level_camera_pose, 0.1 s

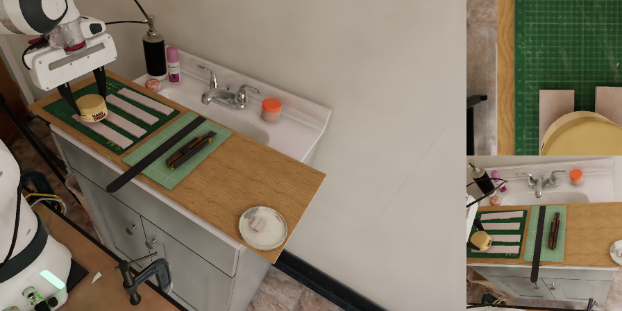R -334 463 644, 3 100 0, 56 -1 83, 69. Camera 533, 5 70 72, 100 -7 0
R416616411503600500556499583069

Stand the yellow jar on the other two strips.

R416617413500600500555500583055
